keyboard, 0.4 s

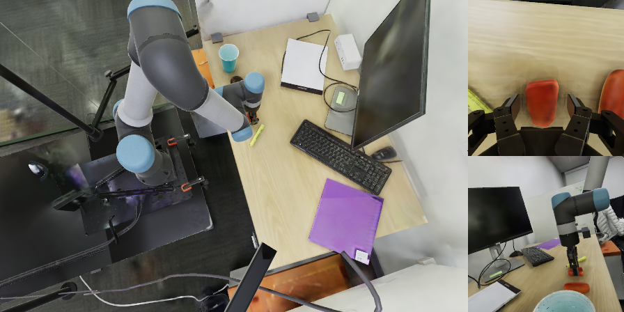R 75 1066 508, 0 100 0, -33 -1 94, 60. Camera 1093, 0 96 28, 100 0 0

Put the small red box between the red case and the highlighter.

> r34
